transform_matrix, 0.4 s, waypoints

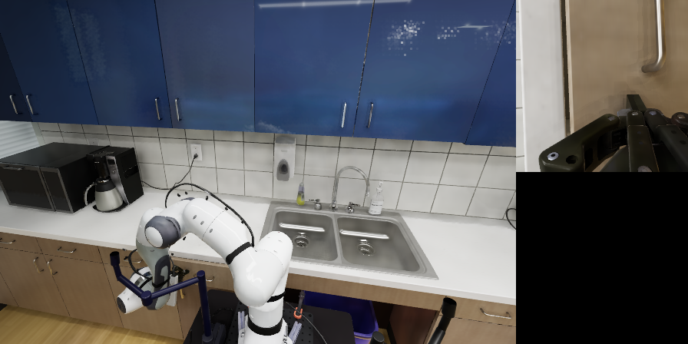R 317 464 89, 89 -33 -31, -32 2 -95, 1. Camera -556 -90 1069, 90 18 -40, 20 -98 0
matrix: -0.315 -0.323 0.892 0.317 -0.945 0.021 -0.326 0.464 0.087 -0.946 -0.312 0.089; gripper: 0.001

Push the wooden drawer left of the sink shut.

matrix: -0.313 -0.284 0.906 0.353 -0.944 -0.008 -0.329 0.464 0.101 -0.959 -0.265 0.077; gripper: 0.000
